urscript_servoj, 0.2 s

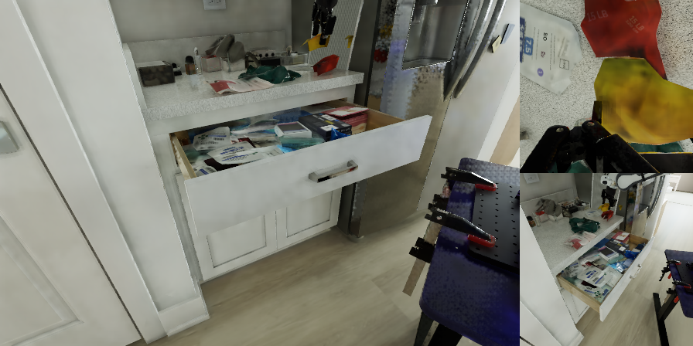R joints -35 35 12 -76 -16 131 -71, 725 -376 135, 29 -24 -93, -72 58 -37, 69. Camera 236 605 194, 55 -66 -51, -79 -61 -6
servoj([-0.6145, 0.6071, 0.2135, -1.3238, -0.2786, 2.2932, -1.2384])
rq_move(53)

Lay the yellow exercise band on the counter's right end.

servoj([-0.6121, 0.8654, 0.2566, -0.9755, -0.2632, 2.2410, -1.4546])
rq_move(164)
